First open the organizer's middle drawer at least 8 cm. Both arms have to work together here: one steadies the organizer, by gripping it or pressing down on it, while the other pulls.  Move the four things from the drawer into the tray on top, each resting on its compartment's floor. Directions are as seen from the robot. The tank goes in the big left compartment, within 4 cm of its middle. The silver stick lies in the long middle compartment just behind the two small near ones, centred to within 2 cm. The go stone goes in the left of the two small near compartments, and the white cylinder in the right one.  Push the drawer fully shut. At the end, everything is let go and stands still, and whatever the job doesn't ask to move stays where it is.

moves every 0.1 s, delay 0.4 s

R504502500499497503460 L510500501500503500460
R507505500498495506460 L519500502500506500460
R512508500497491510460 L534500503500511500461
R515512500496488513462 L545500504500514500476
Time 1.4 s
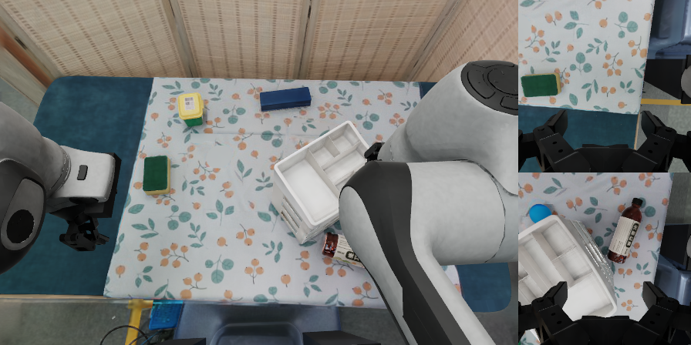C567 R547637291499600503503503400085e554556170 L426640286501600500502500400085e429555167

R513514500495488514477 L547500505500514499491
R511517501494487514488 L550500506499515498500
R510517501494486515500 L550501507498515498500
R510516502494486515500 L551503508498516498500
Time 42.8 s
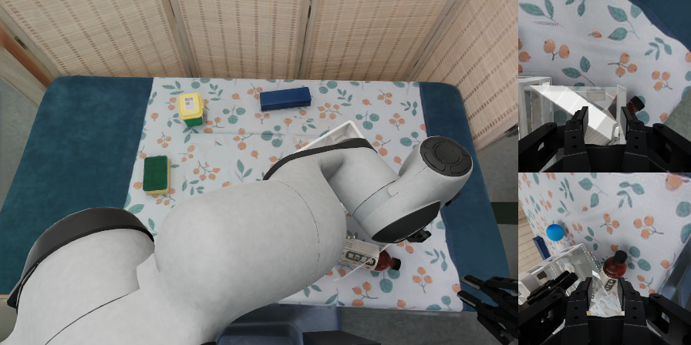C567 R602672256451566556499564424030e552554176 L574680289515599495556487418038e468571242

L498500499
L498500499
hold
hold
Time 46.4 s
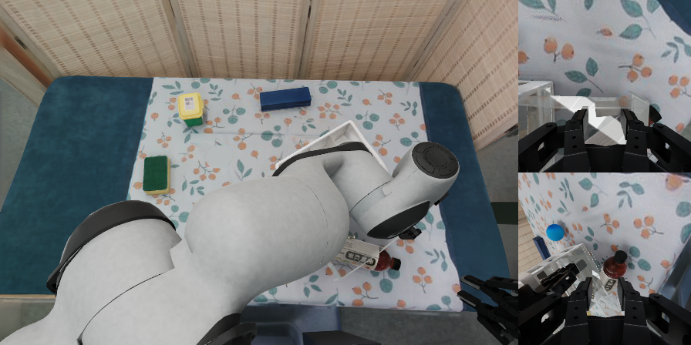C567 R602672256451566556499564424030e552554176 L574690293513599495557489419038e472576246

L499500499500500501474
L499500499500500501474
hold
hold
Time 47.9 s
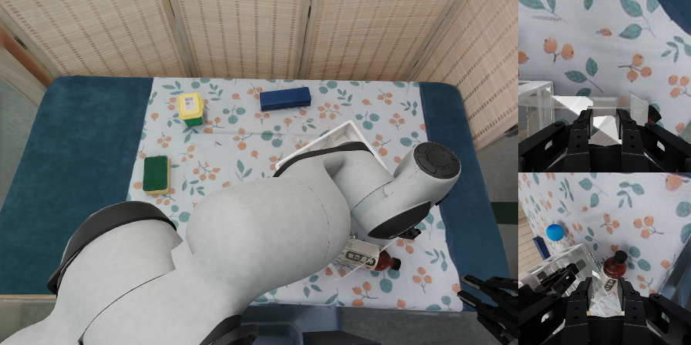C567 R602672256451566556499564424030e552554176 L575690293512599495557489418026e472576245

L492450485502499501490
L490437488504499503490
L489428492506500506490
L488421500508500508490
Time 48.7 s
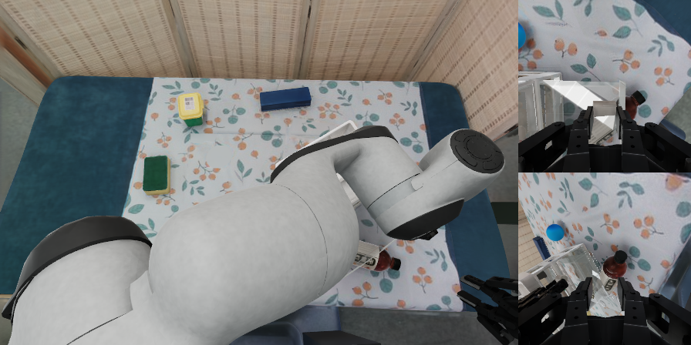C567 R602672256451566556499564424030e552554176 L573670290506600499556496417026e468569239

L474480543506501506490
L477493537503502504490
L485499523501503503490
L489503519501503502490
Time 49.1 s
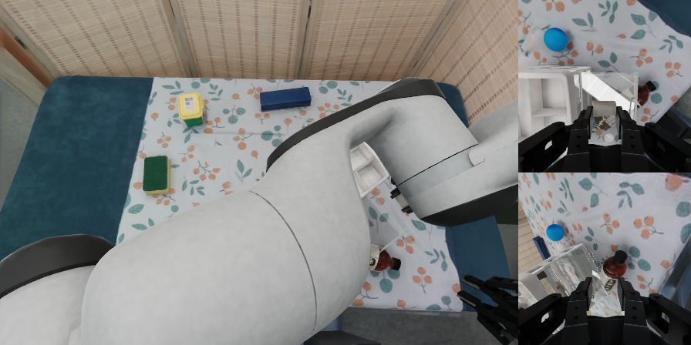C567 R602672256451566556499564424030e552554176 L567648297496599510555511417026e466564234

L492505517501503501490
L493506516
L495510513
L498513510
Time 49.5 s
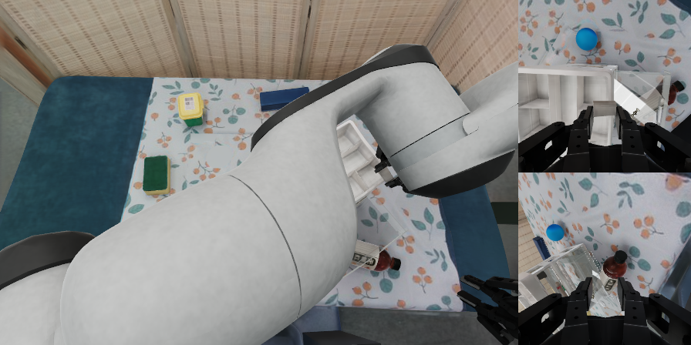C567 R602672256451566556499564424030e552554176 L560644307491598515555518419026e465564235

L501514507499503499490
L502513505500503499490
L503513503500503499490
L503512503500503498490
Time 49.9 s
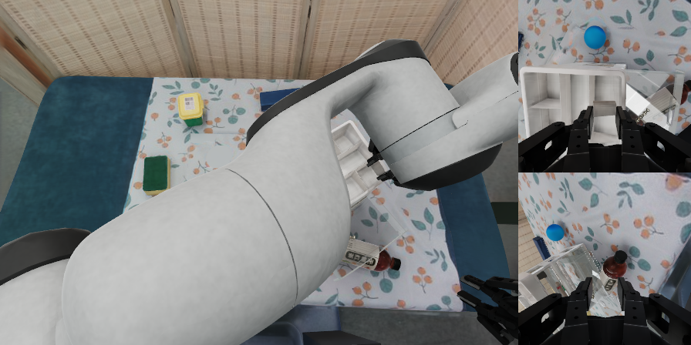C567 R602672256451566556499564424030e552554176 L557645311489598516555520419026e465564235

L502512502500503498490
L502511501500503498490
L501509501
L501506501
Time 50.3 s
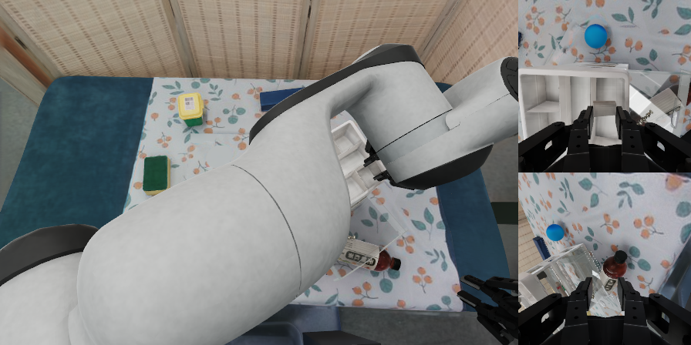C567 R602672256451566556499564424030e552554176 L557648312488598516555520419026e465565236

L500505501
L500504501
L499503501
L498502500
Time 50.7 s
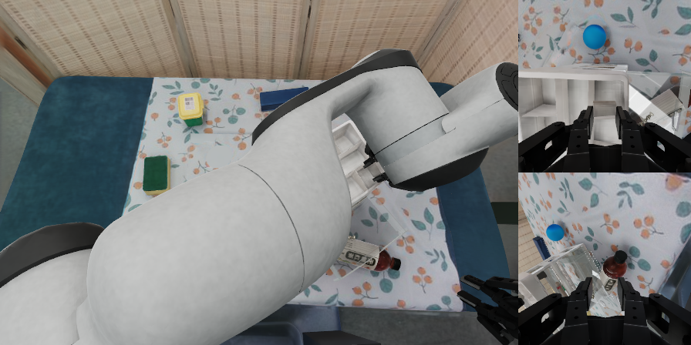C567 R602672256451566556499564424030e552554176 L557650312488598516554520418026e466566237

hold
L499498498
L500497497
L500497497
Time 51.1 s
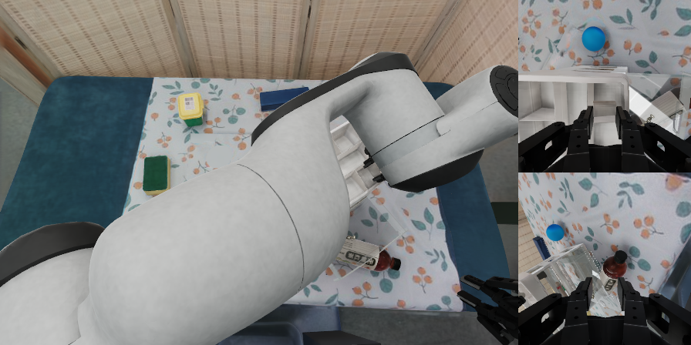C567 R602672256451566556499564424030e552554176 L557652313489598517553520418026e466566237

L500497498
L499497498
L498498499
L498499499
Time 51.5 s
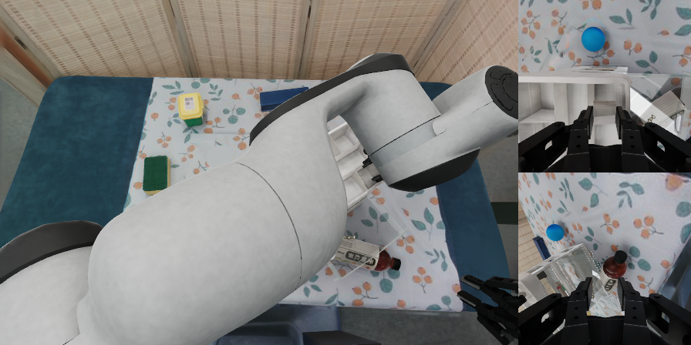C567 R602672255451566556499564423030e552554176 L557652313490598517553519417026e465566237

L498500499
hold
hold
hold
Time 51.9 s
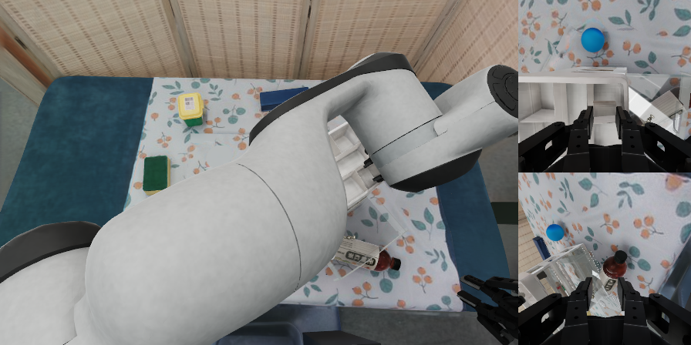C567 R602672255451566556499564423030e552554176 L558651313490598517552519417026e465566237

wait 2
L500504499
L500508499
L500512499
L501514500
L502511501
L503508503
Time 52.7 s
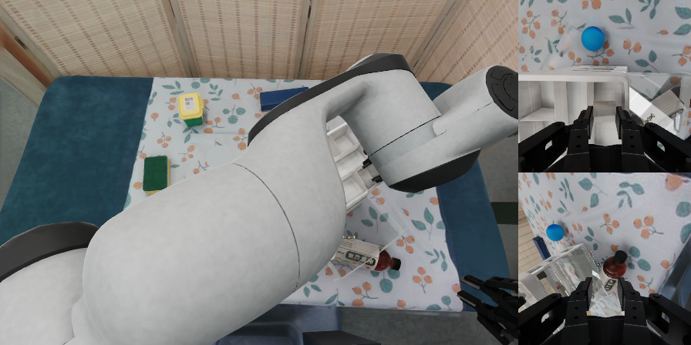C567 R602672255451566556499564423030e552554176 L557652313490598517552519417026e465566237

L504505503
L504503504
L504503504500499499514
L504503504500499499506
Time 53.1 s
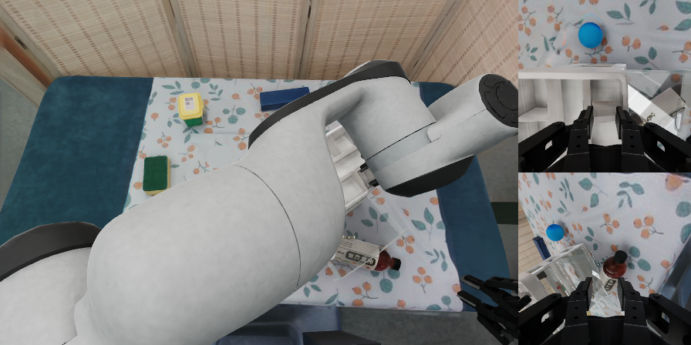C567 R602672255451566556499564423030e552554176 L556655312489598516552519417026e465566237

L504503503500499499506
L504503503
L504503502
L503503502
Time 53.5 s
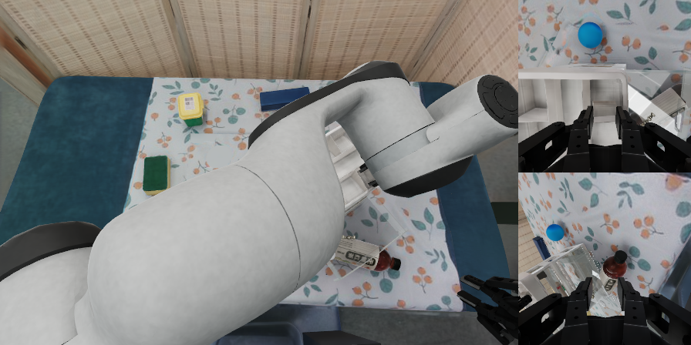C567 R602672255451566556499564423030e552554176 L556655312490598516552519417029e465566237

L503503502
L502501502
L502500502
L502499501
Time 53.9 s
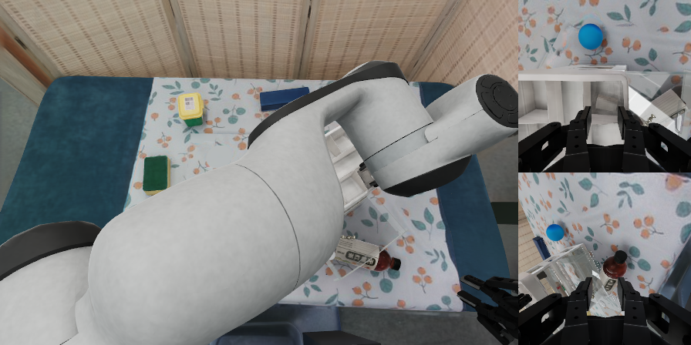C567 R602672255451566556499564423030e552554176 L557655312490598516552519417032e465566237

L503490500
L504481498
L501475488
L497473476498500501500
L490480460496500501500
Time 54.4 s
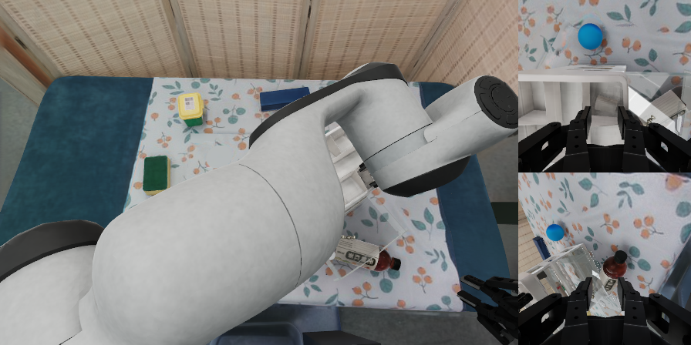C567 R602672255451566556499564423030e552554176 L557656312490598516553519417032e465566238

L484486449494500501500
L478492442493501501500
L473497439493501501500
L470499438493501501500
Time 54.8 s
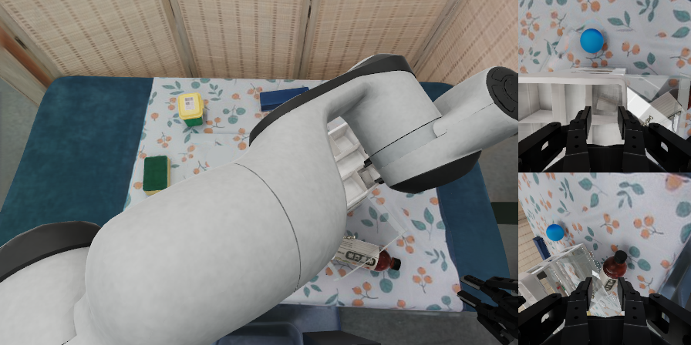C567 R602672255451566556499564423030e552554176 L558651312491598516553519417032e465565237

L469500439494501501500
L473499451495500500500
L474504453496500500509
L474510453495500499509
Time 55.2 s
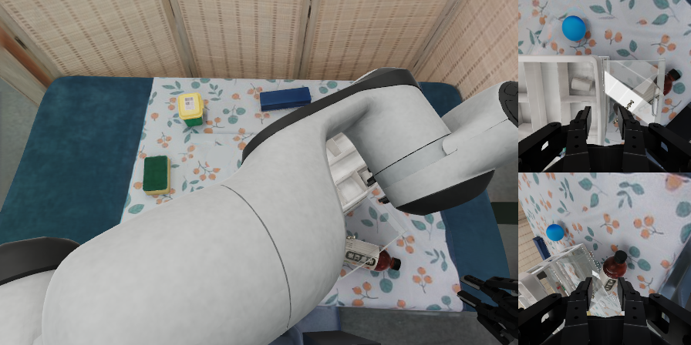C567 R602672255451566556499564423030e552554176 L557650299491599510552514416032e462561232

L473515449495500499508
L476512458496500500500
L477520466497501500500
L479528473
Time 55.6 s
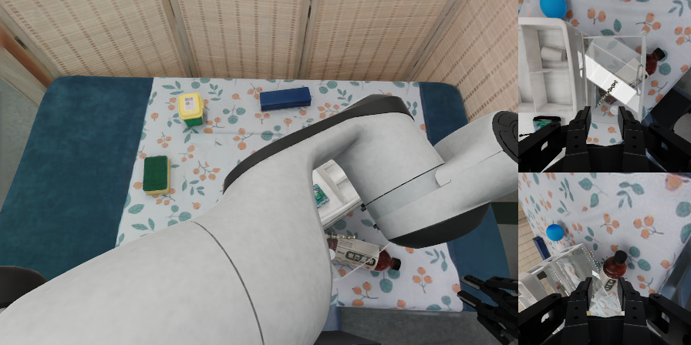C567 R602672255451566556499564423030e552554176 L552651286490599505551510415037e457557226

L481537475497500499500
L483531478
L485530483
L489527489
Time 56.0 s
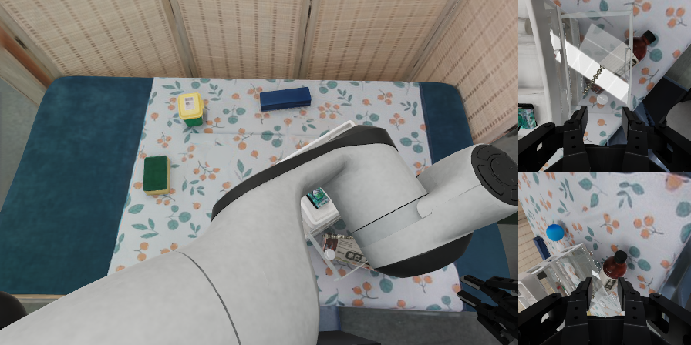C567 R602672255451566556499564423030e552554176 L549657277490600502551507414041e455555223

L492526493
L493526495
L493523497
L493518498
